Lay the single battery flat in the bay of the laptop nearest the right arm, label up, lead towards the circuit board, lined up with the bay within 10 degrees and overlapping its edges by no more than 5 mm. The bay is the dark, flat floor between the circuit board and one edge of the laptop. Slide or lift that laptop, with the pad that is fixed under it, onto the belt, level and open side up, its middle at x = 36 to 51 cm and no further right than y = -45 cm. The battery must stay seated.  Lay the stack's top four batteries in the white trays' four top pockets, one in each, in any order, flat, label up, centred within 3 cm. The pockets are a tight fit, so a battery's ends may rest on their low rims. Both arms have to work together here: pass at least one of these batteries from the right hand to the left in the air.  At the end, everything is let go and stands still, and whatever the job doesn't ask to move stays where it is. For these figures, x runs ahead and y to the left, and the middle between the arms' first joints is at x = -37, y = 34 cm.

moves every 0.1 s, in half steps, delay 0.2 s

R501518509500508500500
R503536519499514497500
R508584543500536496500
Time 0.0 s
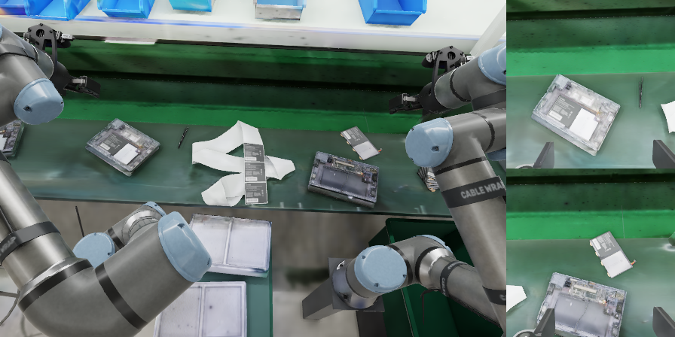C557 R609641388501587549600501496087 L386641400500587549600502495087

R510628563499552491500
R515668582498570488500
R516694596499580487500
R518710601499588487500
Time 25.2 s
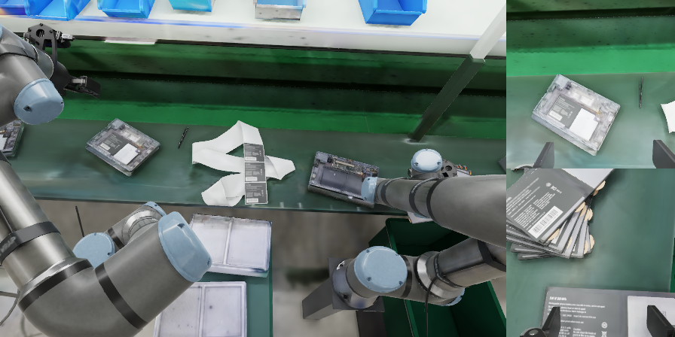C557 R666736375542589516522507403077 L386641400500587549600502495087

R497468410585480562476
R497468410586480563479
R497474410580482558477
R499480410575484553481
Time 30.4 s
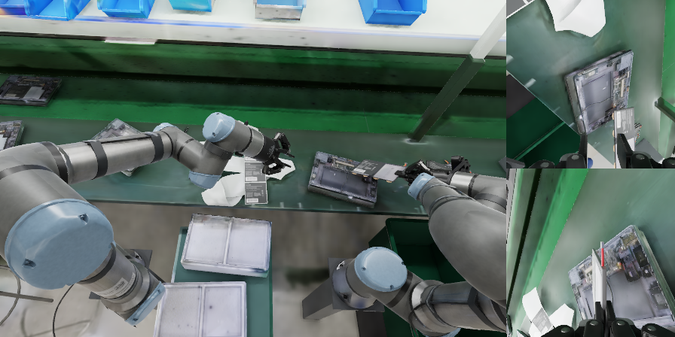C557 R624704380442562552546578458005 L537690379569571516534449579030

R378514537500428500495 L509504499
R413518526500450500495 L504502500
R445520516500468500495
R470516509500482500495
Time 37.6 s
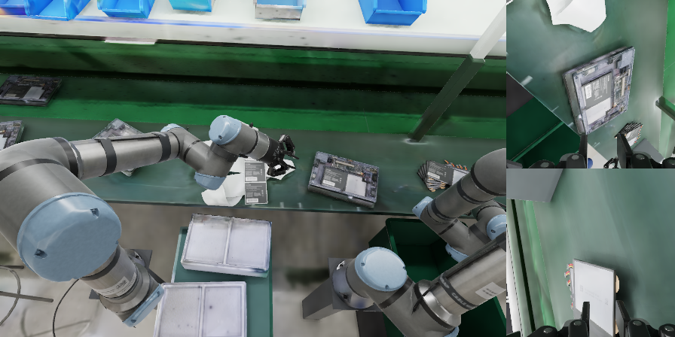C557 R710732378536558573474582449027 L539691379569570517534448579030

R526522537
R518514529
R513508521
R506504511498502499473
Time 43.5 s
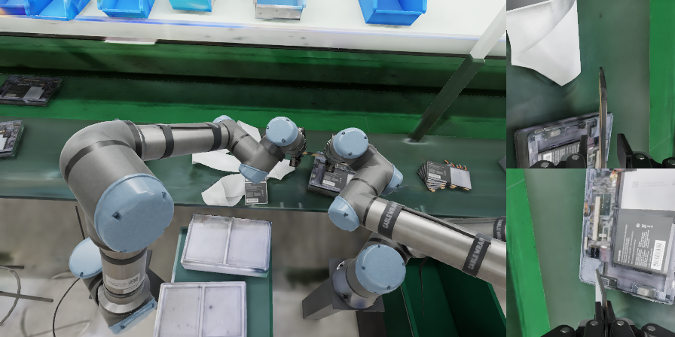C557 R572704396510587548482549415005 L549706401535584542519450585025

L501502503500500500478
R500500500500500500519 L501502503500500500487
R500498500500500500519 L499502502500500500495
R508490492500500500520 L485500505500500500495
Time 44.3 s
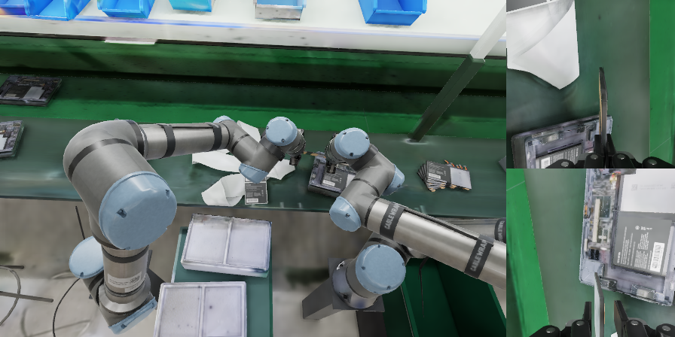C557 R574703395511587548482549415029 L547707402535584542519450585005

R643490480482506492507 L430480351501448498495
R679508489471508486514 L418476318500436500495
R701520496464510483514 L410474297501430498495
R716530502460512481516 L405478288503422499495
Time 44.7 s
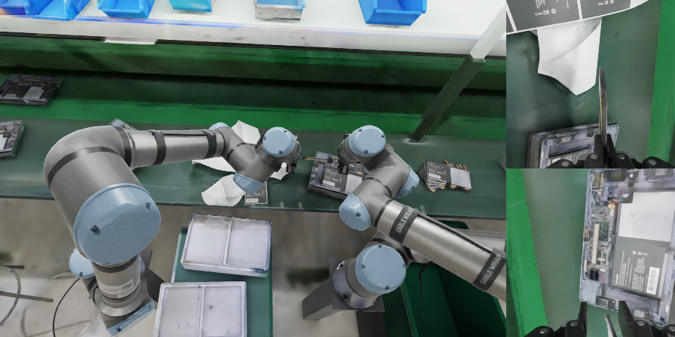C557 R587701392514589544482546413036 L541705390527584547504451587005

R724536505457512479514 L404482286503418499495
R727538507457512479516 L401494287505408498495
R729540508457512479514 L400506289507400499495
R731540509455512479517 L399526292512388498495
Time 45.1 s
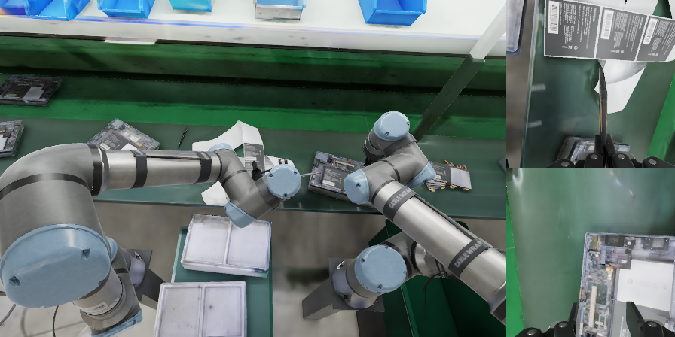C557 R614705393524593527481532407050 L530703364511584553476451584005

R732542507455512479514 L397540296513378499495
R734542508455514479517 L399560303518366499495
R734542508455514479514 L395582301520352500495
R734542508455514479516 L399610323522354500495
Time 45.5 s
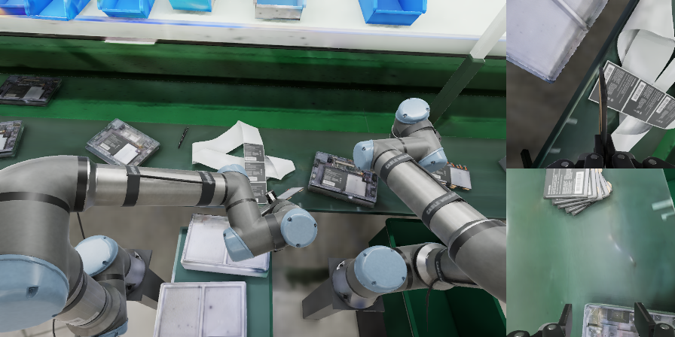C557 R641710394534594508478516404065 L519706341488583554443449565005

R734542508456514477514 L400634341522358500495
R726544509458512480516 L409664381519378501495
R719548510462510482514 L419690420518400503495
R701554513471508486509 L436694466514430504495
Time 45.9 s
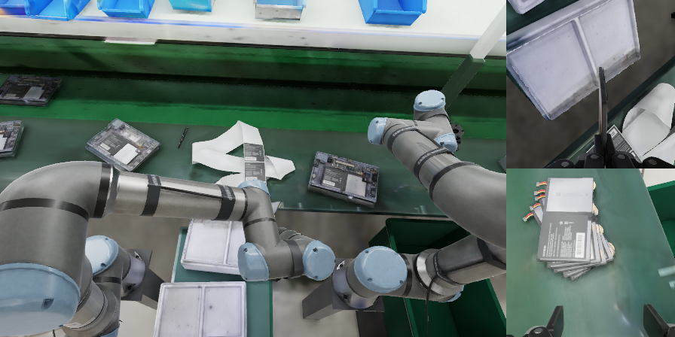C557 R669714395542590489473500404078 L510718324463581546420447527005

R685562515479506489506 L451690503509458504495
R660564518485504494500 L466654518506478502495
R637564519491502496500 L475620524502490501495
R606552517 L484578517
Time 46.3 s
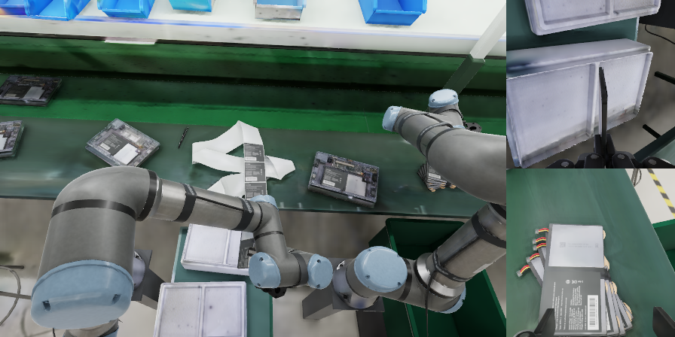C557 R693721397547585477470491405087 L503741321450578537416446501005

R580542512 L489546511
R551528508 L493524506
R530518506 L495512502
R516510504 L495506502
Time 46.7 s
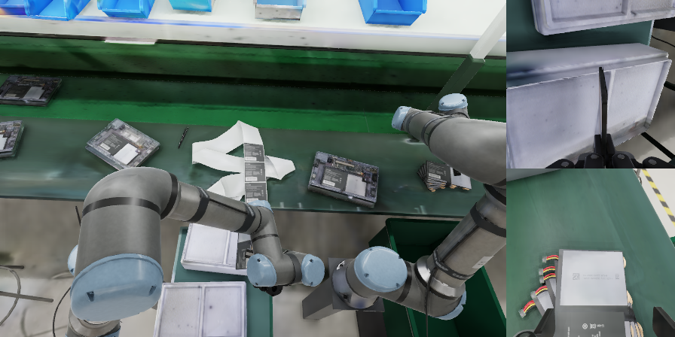C557 R705727398547584475469489405087 L501750323449578537416446499005

R509504504 L496502500
R504502502
hold
hold
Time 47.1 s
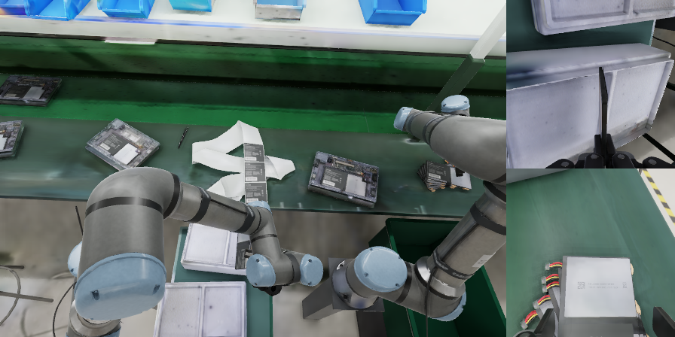C557 R707728399547584475469489405087 L501751323449578537416446499005

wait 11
R509504499 L502506510
R519506497 L505512519
R543516492 L506522537500498500495
R565526486 L508532553
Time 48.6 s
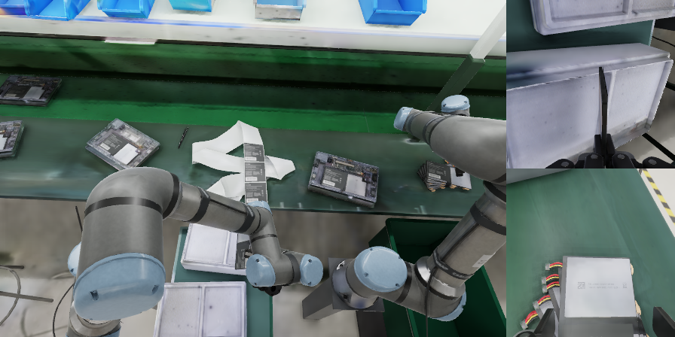C557 R707728399547584475469489405087 L501751323449578537416446499005

R588534481 L507536546
R605540477 L505538535
R605540477 L502530520
R601540477 L500522511
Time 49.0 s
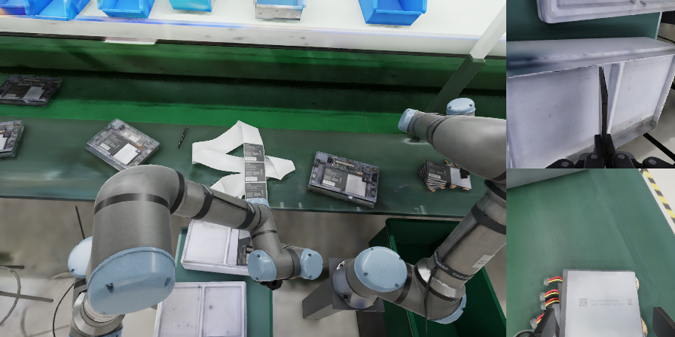C557 R715731397547584475469489405087 L502754328449578536416446499005

R574538484 L498514506
R549538488 L498510504
R528530495 L507512503499498502514
R514522497 L517514501499498502505
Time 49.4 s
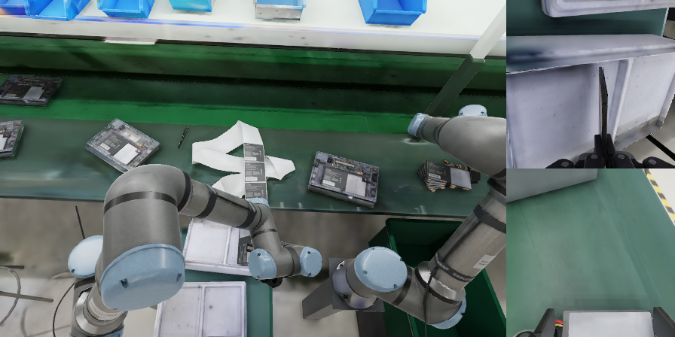C557 R726736395547584475469489405087 L503757329449578536416446499005

R505514489 L530524500500498500509
R500508480 L541532500500498500509
R495506470 L544544499500500500507
R492502462 L545552497
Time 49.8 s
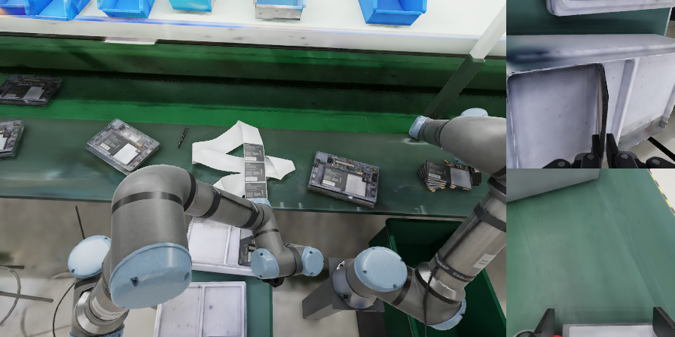C557 R727738394547584475469489405087 L505759330448578536416445498014

R491498459 L538552497500500500508
R492498457 L532552496500500500506
R494498467 L528532496
R496498479 L524514495
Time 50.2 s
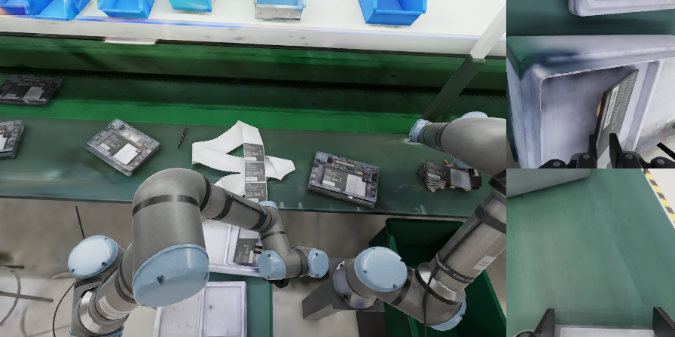C557 R726738389547584475469489405087 L510766330448578536416445498017

R495476487506498500484 L528490495
R493456491513498501484 L535472493
R477448488538496503473 L526444489
R463448484563494505473 L516420487
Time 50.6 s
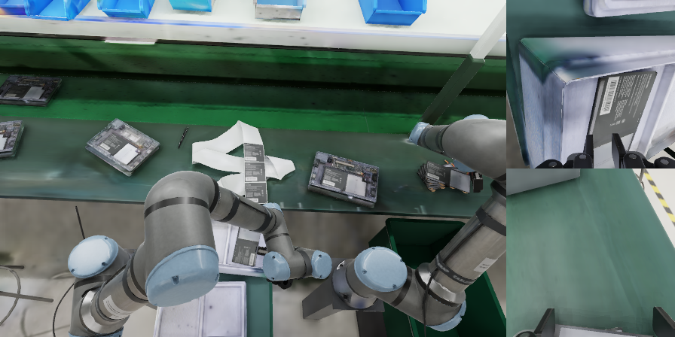C557 R726738387547585475470489405087 L512767330448578536416445498020

R447460477590492508472 L499404502483496493500
R435470475611488510478 L486396518469494485500
R426476471625486512475 L475406537452492480510
R420476468632486510479 L467420553441490475510
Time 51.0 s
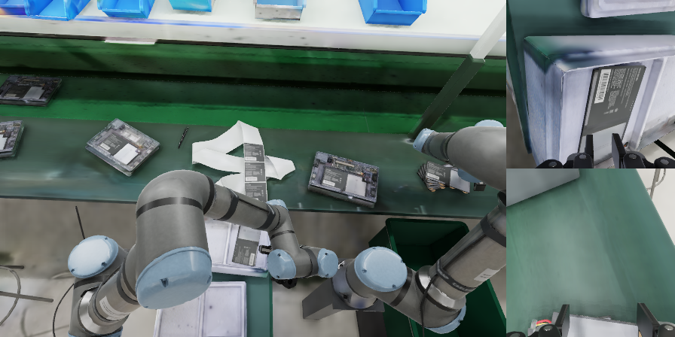C557 R721732385545589501471516405060 L515758330449579533416446499020

R422474469629486509476 L471440548445490477510
R424472468621488508480 L476454542453492478510
R436478471597490506487 L484470528469494485500
R447482476574492505490 L491480516481498490500
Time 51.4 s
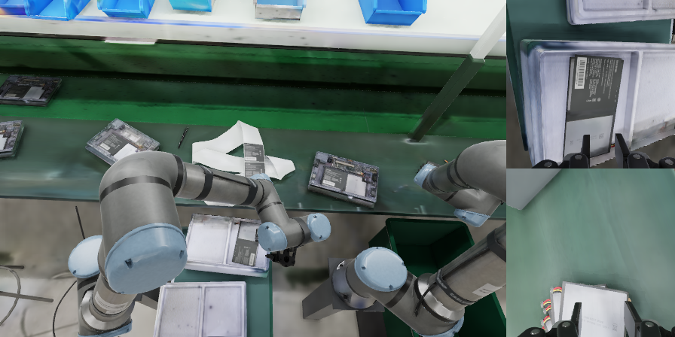C557 R712730382539577550474562426039 L511750336456589512411455507030

R464488483547494502500 L495486507490498493500
R479494489528496501500 L497490501
R488498493514498502500 L498492499
R495500496506498500500 L498494499
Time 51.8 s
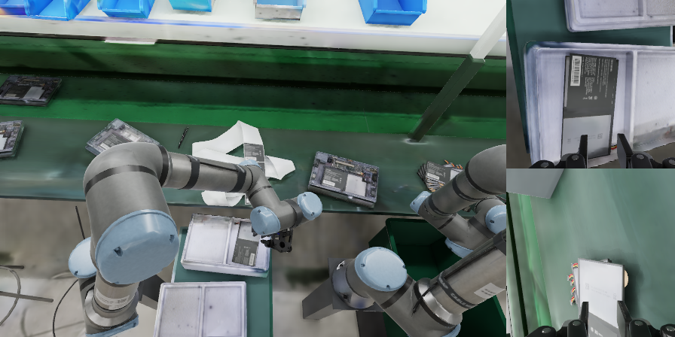C557 R707728380536560572475580446029 L510748338459591504409459509030

R497502497 L499496497
hold
hold
hold
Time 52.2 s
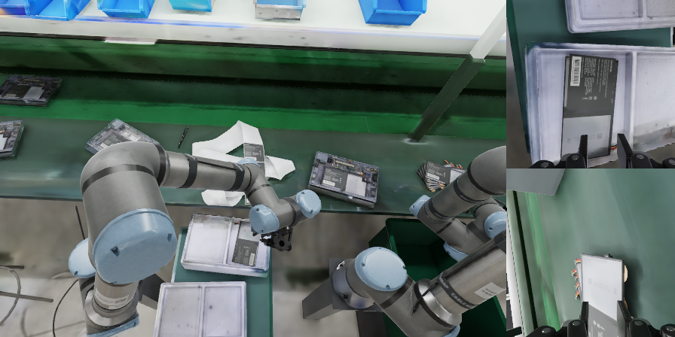C557 R706728379536558574475582448029 L510747338460592503409460509030

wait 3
R508512501 L501482503504516500500
R514524502 L501464503509530499500
R528546501500498500500 L503414508519568497500
R540562502 L508370512526600494500
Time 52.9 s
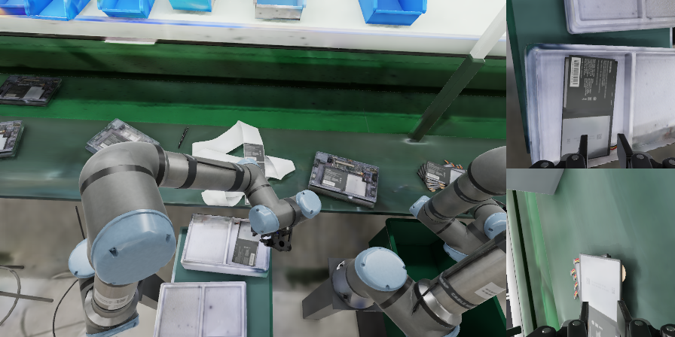C557 R706729379535558573475581448029 L510746337460592505409460511030

R539558515 L518340529531624494500
R537550526 L528324542534638492500
R531532535 L541330567534640492500
R525520539 L552340587531636494500
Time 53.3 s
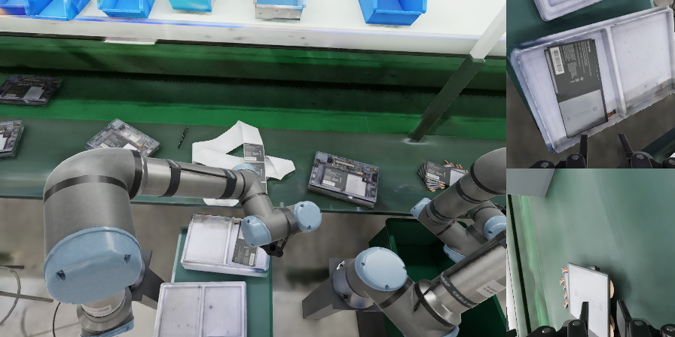C557 R710736380535558574475582448029 L511731340471591530420460544030

R517510531 L568364616524624495500
R512506523 L581384638521614496500
R507502514500498500471 L592404663514604497500
R505500509500498500471 L602420680512596498500
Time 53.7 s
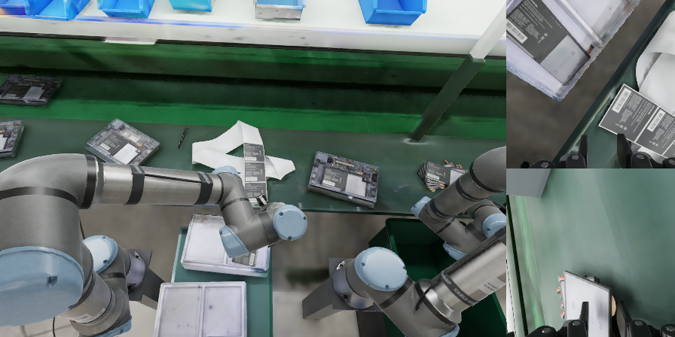C557 R713738383535558574476582448029 L519713351497587549453455576030

R505482509500498500471 L608430691509592499500
R505466513 L614434698507588499500
R509442521500500500481 L607442689506582500500
R512424527500500500486 L600446679506576500500
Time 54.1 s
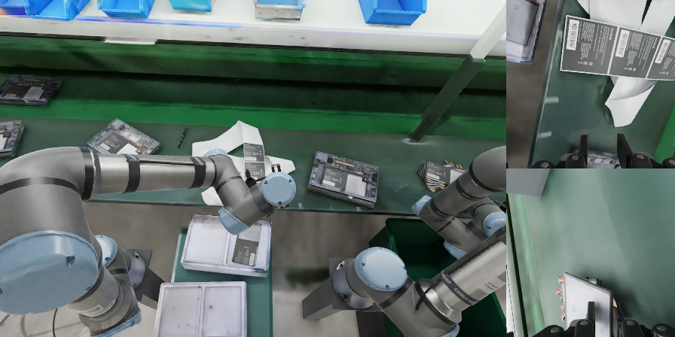C557 R714738384534558574476581447014 L531704372517585549486452587030

R518414540500500500487 L578458644504560500500
R524408547502500501489 L561468613504548500500
R519394538502500501491 L538478575503530499500
R514380530502500501493 L524486547503518499500
